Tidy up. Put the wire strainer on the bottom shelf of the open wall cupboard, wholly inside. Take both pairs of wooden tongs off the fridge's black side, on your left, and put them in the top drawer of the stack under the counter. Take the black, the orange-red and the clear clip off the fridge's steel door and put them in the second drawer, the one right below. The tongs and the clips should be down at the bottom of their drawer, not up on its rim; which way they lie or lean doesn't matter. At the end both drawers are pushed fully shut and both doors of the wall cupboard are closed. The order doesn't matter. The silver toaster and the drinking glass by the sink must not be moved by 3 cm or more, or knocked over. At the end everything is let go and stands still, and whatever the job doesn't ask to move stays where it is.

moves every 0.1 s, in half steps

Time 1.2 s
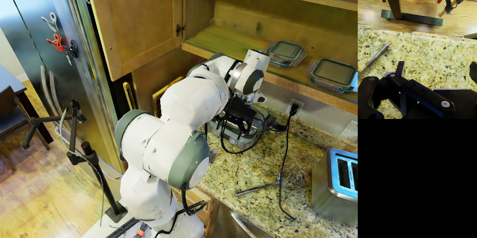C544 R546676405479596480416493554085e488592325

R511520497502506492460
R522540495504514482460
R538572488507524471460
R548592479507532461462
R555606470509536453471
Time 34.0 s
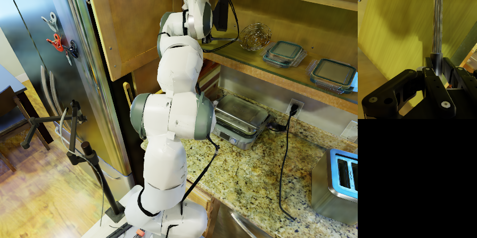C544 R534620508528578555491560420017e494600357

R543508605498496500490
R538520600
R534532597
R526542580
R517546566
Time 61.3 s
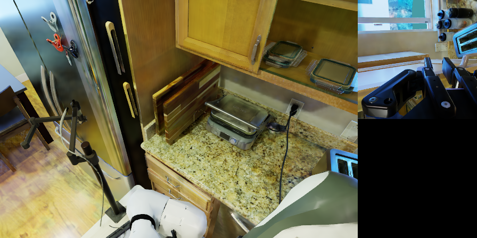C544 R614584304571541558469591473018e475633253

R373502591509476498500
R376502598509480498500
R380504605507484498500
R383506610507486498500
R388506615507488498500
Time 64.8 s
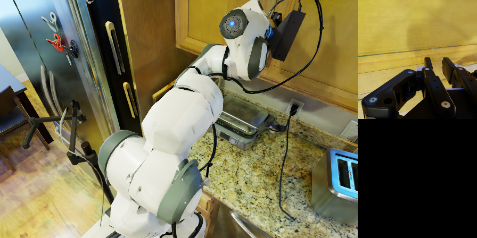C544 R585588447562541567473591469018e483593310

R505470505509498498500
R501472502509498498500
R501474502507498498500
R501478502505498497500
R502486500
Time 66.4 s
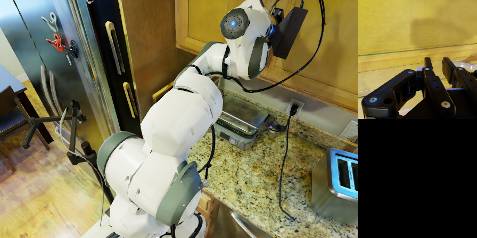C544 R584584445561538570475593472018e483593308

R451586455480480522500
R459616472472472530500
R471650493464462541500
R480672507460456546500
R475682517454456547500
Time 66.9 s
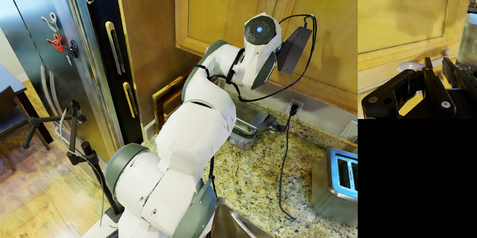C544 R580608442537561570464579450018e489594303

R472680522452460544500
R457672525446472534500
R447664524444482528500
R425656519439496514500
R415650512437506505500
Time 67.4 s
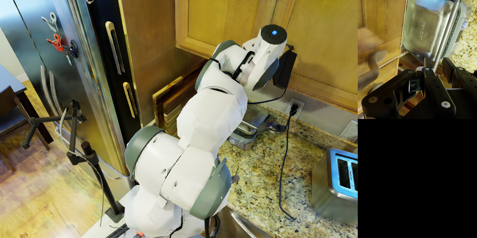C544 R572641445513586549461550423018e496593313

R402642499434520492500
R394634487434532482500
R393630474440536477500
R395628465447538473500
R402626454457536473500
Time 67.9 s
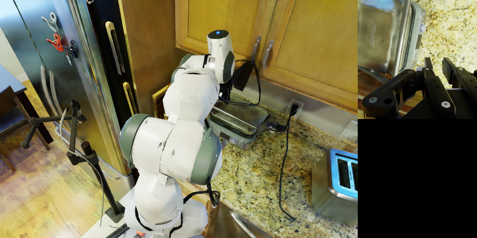C544 R549667447525596511453522414018e493592325

R405624448465532473500
R407622441476528474500
R406620436484524473500
R405618432496520474500
R405618432506516477500
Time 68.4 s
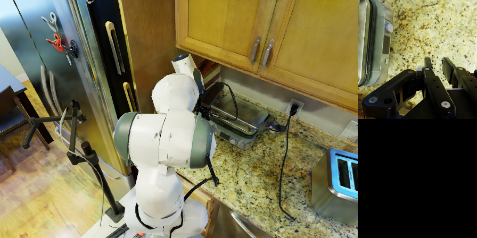C544 R528693439536593493445515418018e490592331

R407618432515512479500
R408618429522510478500
R407616424526508479500
R403612423527506480500
R403610423527504482500
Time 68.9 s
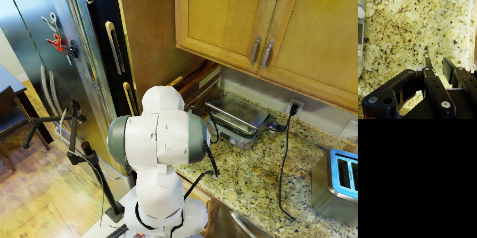C544 R509718429545590500444528422018e486592332

R402610427527504482500
R403614432527504484500
R404620438527504484500
R414616446524504487500
R422612457521504489500
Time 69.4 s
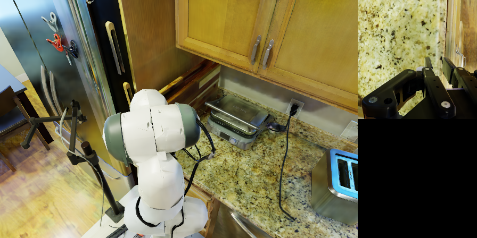C544 R490740417552585511446542427018e483594340

R438604469519504490500
R449600480518504492500
R463596491516504494500
R473594500516502494500
R484594508514502493500
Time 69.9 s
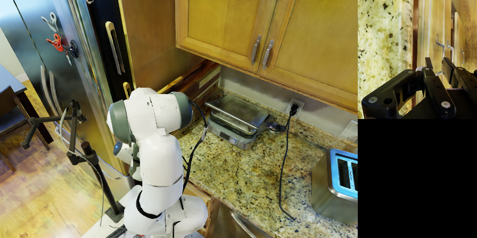C544 R481759411554583515446547430018e479601359

R493594513512502493500
R502596517510502492500
R511598521510502492500
R513586524510500492500
R513574524512500493500
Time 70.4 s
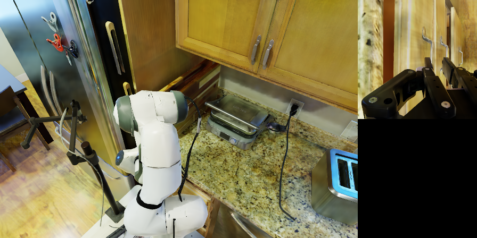C544 R480777410555583514446547431018e477612377

R511544523512500493500e495546546
R507520520512498493500e496524524
R507500520512498495500
R506490520514498495500
R508486518514498495500
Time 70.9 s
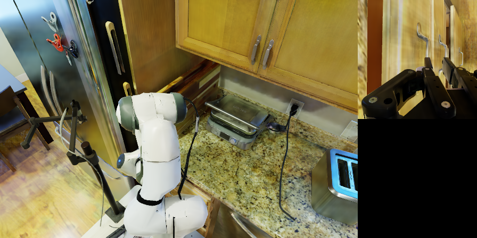C544 R481783411556582514446548431018e477618383

R508486516514498495500
R505488512509498496500
R505490505507500498500
R504492501
R502492499
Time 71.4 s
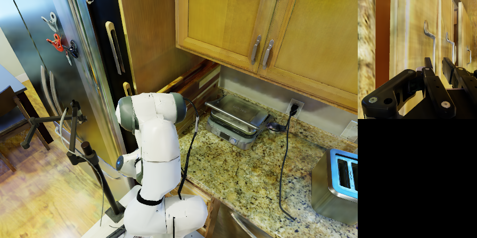C544 R481782413557580518448553433018e477618383

R502494499
R503494497
R501494496
R500494498
R500496498
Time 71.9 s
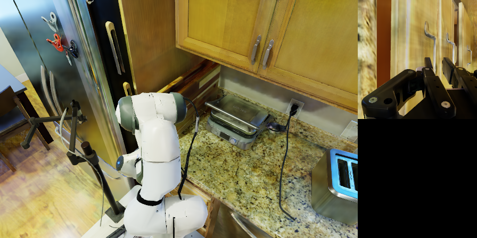C544 R481781413557580519448553433018e477618382

hold
hold
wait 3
R502516507
R507528512
R511542515
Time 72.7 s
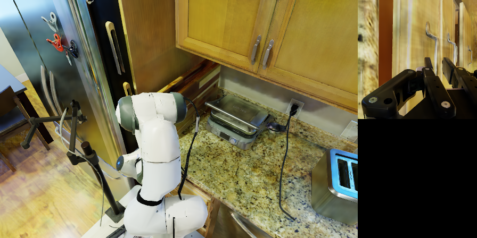C544 R482781413557580519448553433018e477618382

R512554517
R509562514
R505564512
R502564509
R500560508
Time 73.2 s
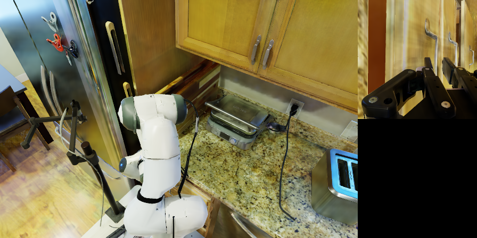C544 R484787415557580519448553433018e477623387

R500548508
R501538506
R501528506
R501524506
R496522499498500501500
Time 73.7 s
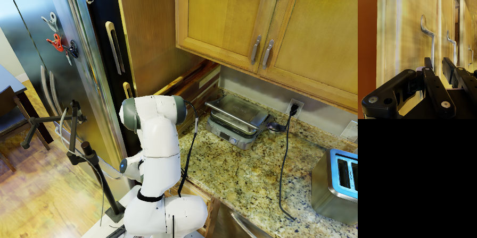C544 R483790415557580519448553433018e477625389

R490520491
R484520482495500503500
R476518474495500505500
R470518464492500506500
R462516454490500508500
R455516446490500508500
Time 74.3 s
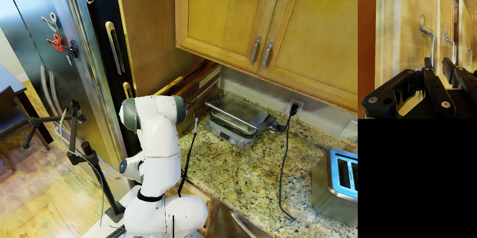C544 R483790414557580518448552432018e477626389

R452516441489502510500
R457516448490502508500
R463516456490504508500
R468498472492504506500
R473480485492504506500
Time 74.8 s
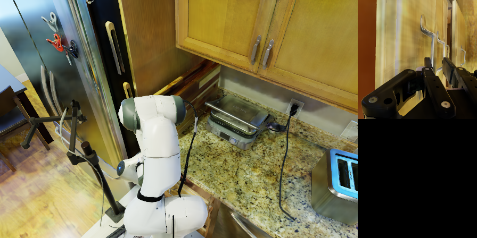C544 R480790410556581517447551432018e476625388

R470458497494502507500
R469438509496498507500
R463420516498496510500
R465410518500494510500
R463410524501492513520
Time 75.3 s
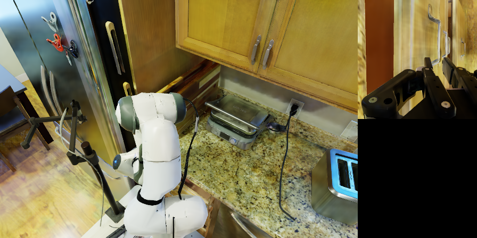C544 R474781415553583520446550432019e477618382

R461412526503492513520
R454432538503492513517
R449450549503490513508
R444474561503490513500
R442494568503492515500
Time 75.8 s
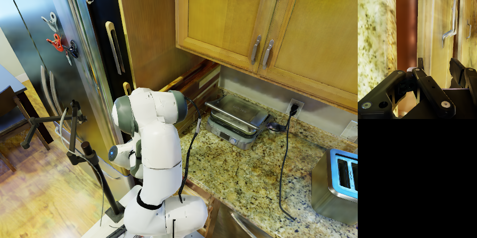C544 R466770424546585528446551433038e477610375

R448504562501492513500
R454512555500492510500
R465518535496494507500
R473520518495494505500
R479520509495494505500
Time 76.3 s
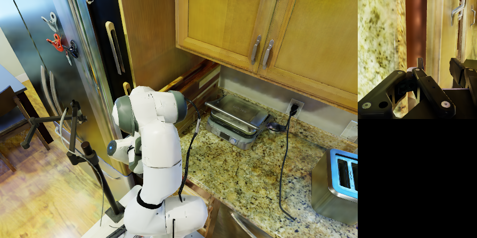C544 R461769432542585530445551434038e477612376

R483518504495494505500
R485514505495494505500
R486512505495496503500
R491510504495496503500
R493510502
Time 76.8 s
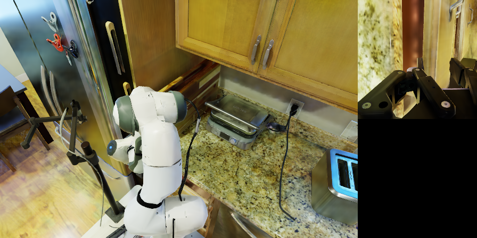C544 R459771432540586530446549432038e477613377

R498506501
hold
hold
hold
hold
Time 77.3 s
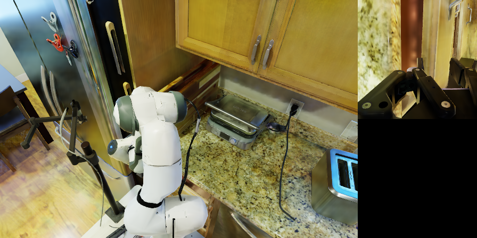C544 R459772433540587529446548431038e477613378

hold
hold
hold
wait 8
R507508506
R511520513
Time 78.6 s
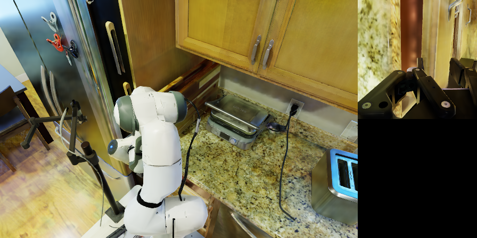C544 R459772433540587529446548431038e477614378

R514532518
R511542521
R507550520
R504554519
R498544516
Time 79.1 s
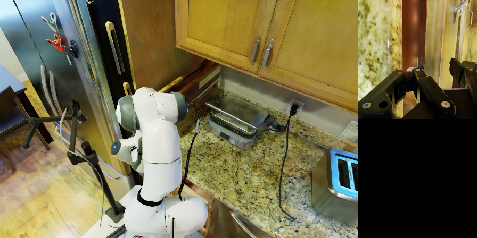C544 R462776434541587528446547430038e478616381

R495534513
R481522495498500508500
R468516478493500513500
R457512463485500519500
R445512446476500523500
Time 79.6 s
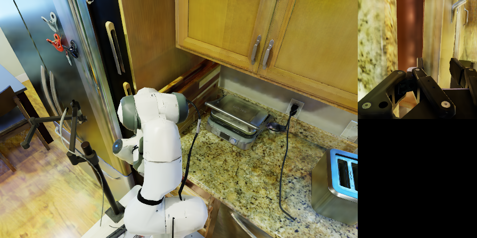C544 R461778434538589524444543429038e479618382

R436510431471498526500
R430510422469498527500
R427508417469496527500
R430506415469496527500
R438506423471498526500
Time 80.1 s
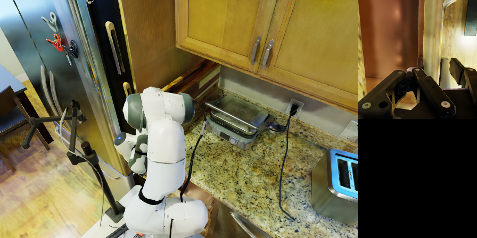C544 R452778424524597508439521423038e483616382

R447504432474498523500
R463504450482498514500
R476506463489498510500
R484506473493500504500
R487506478495500503500
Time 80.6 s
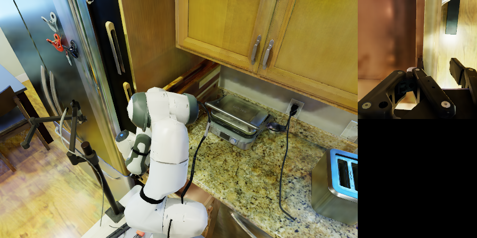C544 R448777419517599500439511422038e486616381

R489508479
R489508479
R489508479
R490508481
R493508486
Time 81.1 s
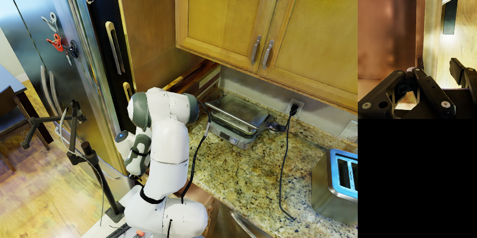C544 R447777417516599499439509421038e486616381

R498508491
R501506496
R502504500
R503500505
R502498507
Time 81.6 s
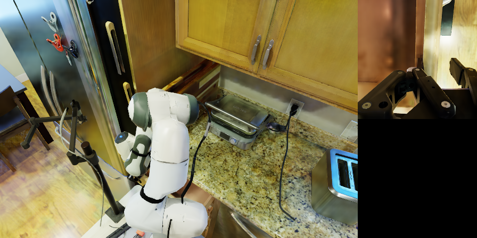C544 R446778416516599498439508421038e487616382

R502498507
R502498507
R501476506
R501452506
R503420511506500499500
R508392516511496498500
R520374527517492498500
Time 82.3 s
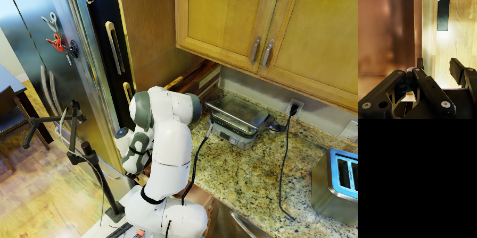C544 R444771417512599497436506423038e488612377

R533366535521492497500
R543368543526492496500
R547372546528492496500
R547376546528490496500
R545378546528490496500
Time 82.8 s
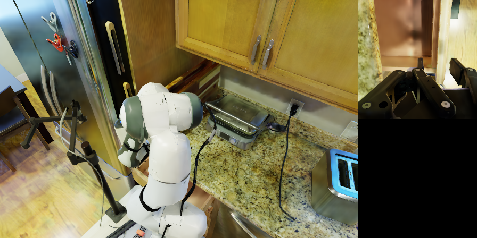C544 R446752425509599509437513424038e486600359

R542376547530492497500
R542374547532492497500
R542370547532492497500
R540366547532490497500
R535346552534490502514
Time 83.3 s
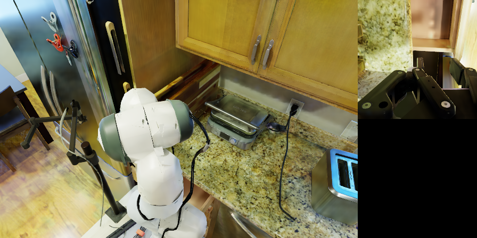C544 R451733434504597523437521425039e480594339

R526326554536488511514
R517308549536486521512
R506298543535484527500
R493296531532482539500
R481300520526480545500
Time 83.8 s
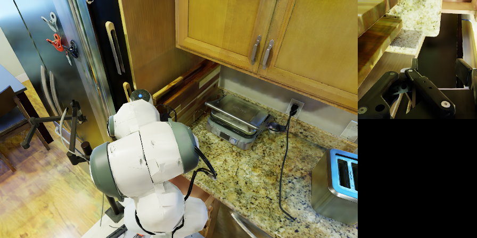C544 R454701445486589543435525428053e483592317

R469302509520476552500
R460300505517472558500
R454306514521472567500e598520443
R454312522525474574500e600520469
R459340535533478578500
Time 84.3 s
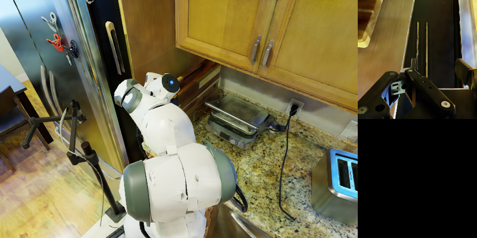C544 R449668450449569552435509425053e500594306

R462364546537482577500
R469400544534486564500
R476424540531490549500
R483446527522492530500
R486456515517492516500
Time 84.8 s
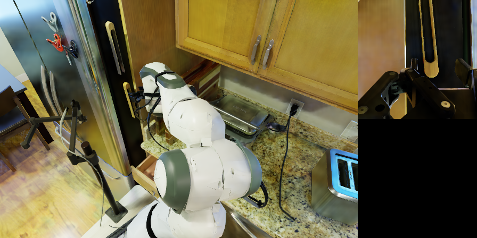C544 R446656457428539558436497423053e513597312

R490460508513492507500
R489462503511492505500
R491464504511494505500
R491468502509494504500
R494472501507494504500
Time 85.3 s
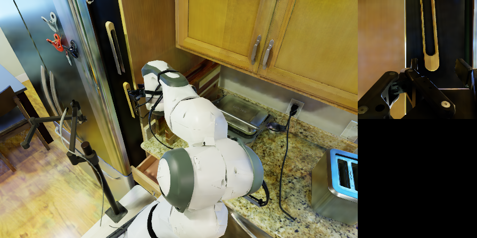C544 R445653458427535558437499422053e514597313

R496482499506496501500
R498490500
hold
hold
R500504500
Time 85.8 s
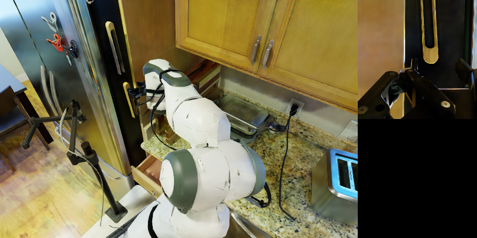C544 R444651457426533558438500421053e515597313

R500504500
R500504500
R500504500
R500504500
R500504500
R500504500
R500504500
R500504500
R500504500
R500504500
R500504500
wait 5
R489508512
R476516523
R465522535
R458522545
